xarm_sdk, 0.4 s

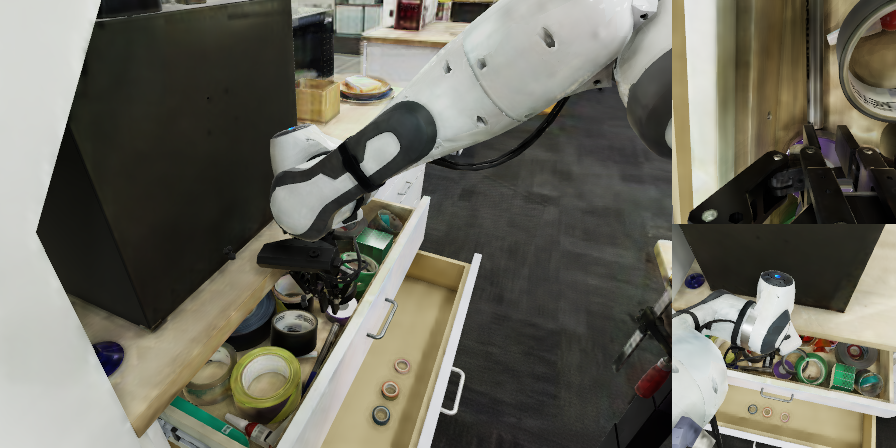R 679 12 -90, -21 6 -98, 98 5 -20, 20. Camera 446 483 467, 35 -75 -57, -91 -42 0
arm.set_servo_cartesian([678.8, 11.6, -90.5, -168.2, -4.3, 92.2])
arm.set_gripper_position(192)

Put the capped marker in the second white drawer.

arm.set_servo_cartesian([676.9, 11.3, -97.4, -168.1, -4.3, 92.1])
arm.set_gripper_position(188)
